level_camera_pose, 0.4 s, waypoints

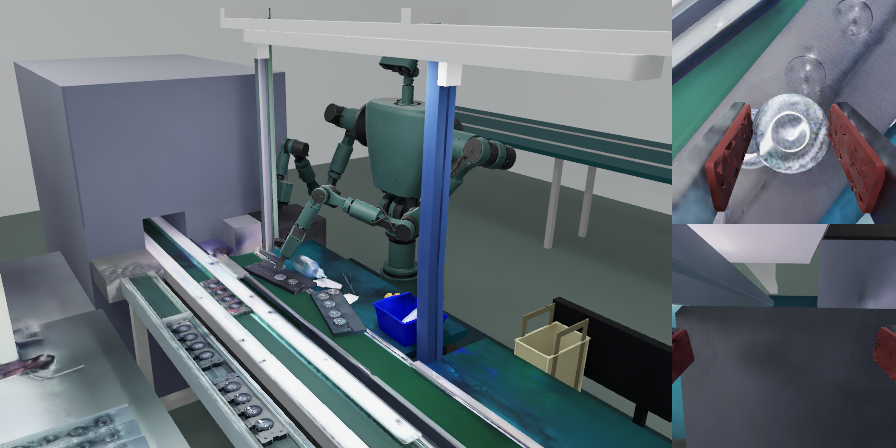R -253 758 2184, -23 96 -16, -58 0 81, 86. L -188 807 1819, -49 87 5, 10 0 99, 35. Camera 863, 0 34 94, 100 0 0
R437689796477596484442500581086 L453702705451587505510500599035

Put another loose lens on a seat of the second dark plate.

L449703706451587505511500599024
